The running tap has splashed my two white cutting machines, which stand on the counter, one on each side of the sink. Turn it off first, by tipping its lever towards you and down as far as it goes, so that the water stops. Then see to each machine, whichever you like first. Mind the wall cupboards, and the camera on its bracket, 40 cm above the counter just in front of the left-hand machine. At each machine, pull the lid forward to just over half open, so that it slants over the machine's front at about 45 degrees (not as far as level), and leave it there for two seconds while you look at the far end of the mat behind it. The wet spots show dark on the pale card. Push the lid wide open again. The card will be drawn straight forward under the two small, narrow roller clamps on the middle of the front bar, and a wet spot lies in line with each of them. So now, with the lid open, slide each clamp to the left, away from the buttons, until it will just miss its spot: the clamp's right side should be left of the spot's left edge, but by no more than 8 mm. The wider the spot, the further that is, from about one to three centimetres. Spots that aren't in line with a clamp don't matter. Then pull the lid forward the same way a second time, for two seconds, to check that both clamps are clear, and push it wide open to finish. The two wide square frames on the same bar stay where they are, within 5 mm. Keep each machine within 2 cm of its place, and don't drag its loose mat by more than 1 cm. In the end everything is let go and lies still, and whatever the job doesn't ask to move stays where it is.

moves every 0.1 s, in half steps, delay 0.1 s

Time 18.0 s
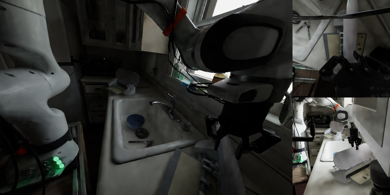C525 R570561295515598491582482446046e448461317

R598460423479500471500
R599472421477500470500
R590488427477502470500
R581498432479502473500
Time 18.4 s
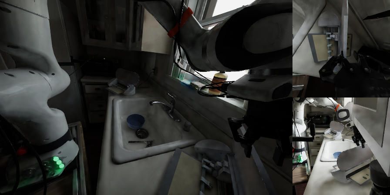C525 R582556287529594483579467448046e450463317

R565508444483502480500
R553512453487502486500
R535508465492502493500
R522504473495502496500
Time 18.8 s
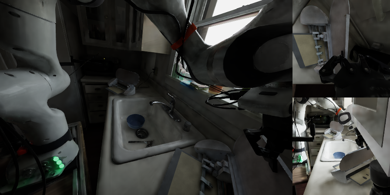C525 R592557280539589476574454451046e456466317

R512500481
R507496483
R505496485
R502496486
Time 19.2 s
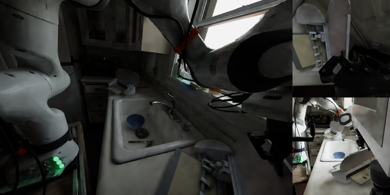C525 R593558279539589475574454451046e457466317

R502496486
R501496488
R500498492
R499500496
